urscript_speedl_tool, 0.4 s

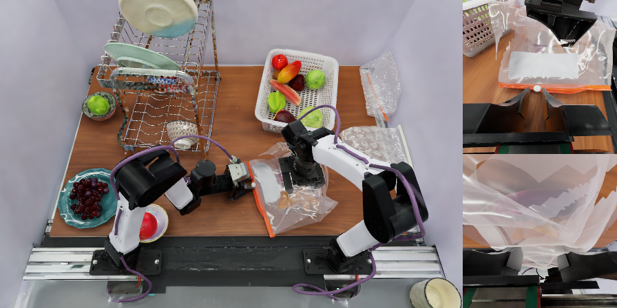R 222 896 378, 6 100 6, 99 -6 14, 63. L 70 931 413, 93 24 27, 28 -1 -96, 27. Camera 954, 1 87 49, 100 -1 0

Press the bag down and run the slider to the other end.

speedl(in_tool([0.000, 0.000, 0.001, 0.00, 0.00, 0.00]), a=5) # right
rq_move(66) # right
speedl(in_tool([0.000, 0.000, 0.000, 0.00, 0.00, 0.00]), a=5) # left
rq_move(175) # left
